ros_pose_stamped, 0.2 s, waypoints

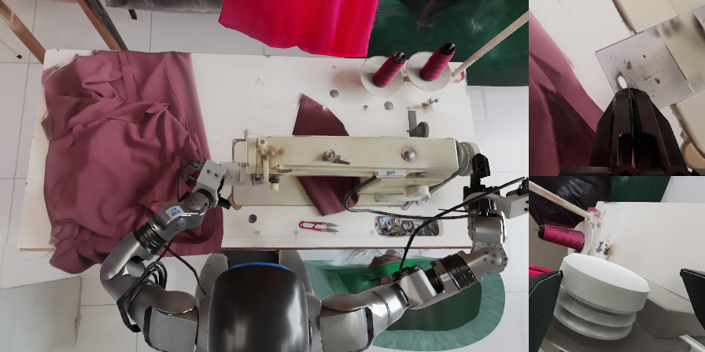R 281 -483 185, 78 -38 -49, -62 -37 -69, 82. L 291 85 12, 59 -33 -74, -44 -90 5, 0. Camera 130 28 859, 20 -6 -98, 0 -100 7
right_pose: {position: {x: 0.2810, y: -0.4829, z: 0.1849}, orientation: {x: -0.668, y: 0.549, z: -0.489, w: 0.118}}
right_gripper: {position: 0.0818}
left_pose: {position: {x: 0.2914, y: 0.0850, z: 0.0120}, orientation: {x: 0.911, y: -0.200, z: 0.345, w: 0.105}}
left_gripper: {position: 0.0000}

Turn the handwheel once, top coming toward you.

right_pose: {position: {x: 0.2509, y: -0.4780, z: 0.1549}, orientation: {x: -0.697, y: 0.572, z: -0.423, w: 0.087}}
left_pose: {position: {x: 0.2793, y: 0.0950, z: -0.0040}, orientation: {x: 0.923, y: -0.204, z: 0.317, w: 0.084}}
